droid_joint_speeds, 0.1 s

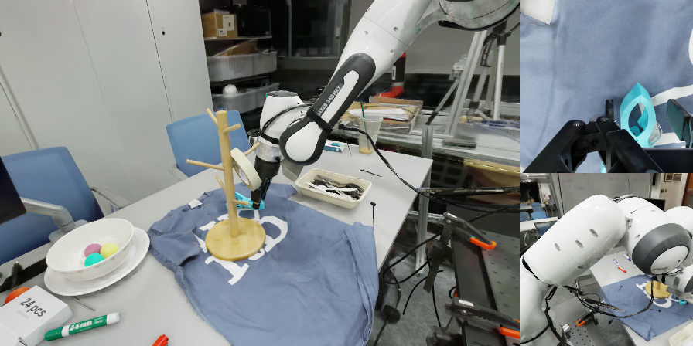R joints -28 55 20 -97 -31 160 0, 702 -91 29, 23 3 -97, -17 99 -1, 54. Camera 344 491 470, 46 -77 -45, -87 -50 -4

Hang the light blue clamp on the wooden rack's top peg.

[-0.01, 0.01, 0.01, 0.01, -0.01, 0.00, 0.00, 0.39]
